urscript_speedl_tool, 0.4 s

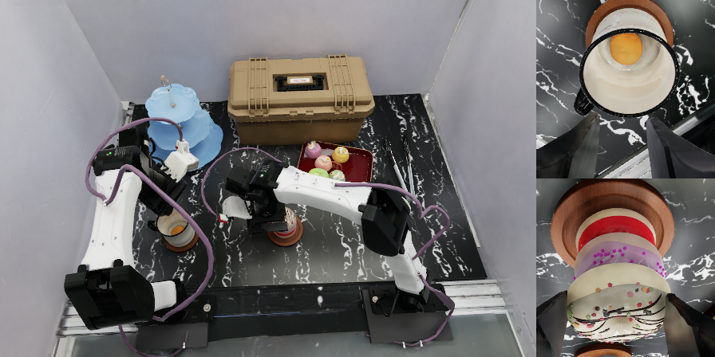R 4 836 377, -5 100 7, -14 -8 99, 60. L -279 749 376, 20 95 24, 74 1 -67, 32. Camera 934, -2 86 52, 100 2 0

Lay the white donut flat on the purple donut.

speedl(in_tool([0.000, 0.001, 0.000, 0.00, -0.01, 0.00]), a=5) # right
rq_move(126) # right
speedl(in_tool([0.000, 0.000, 0.000, 0.00, 0.00, 0.00]), a=5) # left
rq_move(168) # left
